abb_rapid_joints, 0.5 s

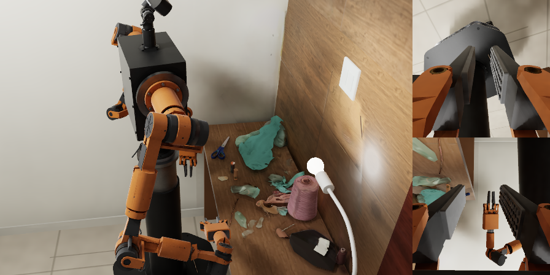R joints 69 -74 -76 -87 81 85 71, 152 -202 149, 15 85 -50, -98 17 0, 38. L joints -66 -83 138 -119 7 94 -108, 175 229 46, -3 -11 -99, 88 -47 2, 17. Torso joints 120. Base. Camera -232 -1332 1359, 25 79 -56, 95 -30 0
T_ROB_R: MoveAbsJ [69.1,-74.0,-76.1,-87.2,81.1,84.7,70.7], vmax, fine, tool0;
T_ROB_R: g_MoveTo 38.2;
T_ROB_L: MoveAbsJ [-66.1,-82.6,137.7,-119.3,6.9,94.3,-107.8], vmax, fine, tool0;
T_ROB_L: g_MoveTo 16.5;
Set_torso [120.0];
Set_base [0.0,0.0,0.0];

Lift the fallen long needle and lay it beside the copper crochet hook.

T_ROB_R: g_MoveTo 40.3;
T_ROB_L: MoveAbsJ [-62.9,-91.5,132.3,-99.6,9.9,74.5,-117.4], vmax, fine, tool0;
T_ROB_L: g_MoveTo 16.2;
Set_base [0.1,0.2,0.0];
